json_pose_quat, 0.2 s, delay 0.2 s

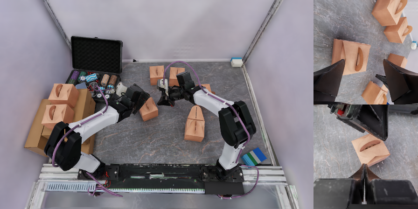R 334 7 138, 0 90 -44, 100 -1 -2, 0. L 350 96 141, 75 -8 -66, 47 -63 62, 84. Camera -139 -8 952, 50 3 -87, 2 -100 -2
{"right": {"position": [0.334, 0.007, 0.138], "rotation": [0.380, -0.606, -0.593, -0.371], "gripper": 0.000}, "left": {"position": [0.350, 0.096, 0.141], "rotation": [0.212, 0.829, 0.376, 0.355], "gripper": 0.084}}

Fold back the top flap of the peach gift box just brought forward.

{"right": {"position": [0.336, 0.016, 0.116], "rotation": [0.375, -0.613, -0.590, -0.370]}, "left": {"position": [0.354, 0.095, 0.141], "rotation": [0.238, 0.824, 0.365, 0.364]}}
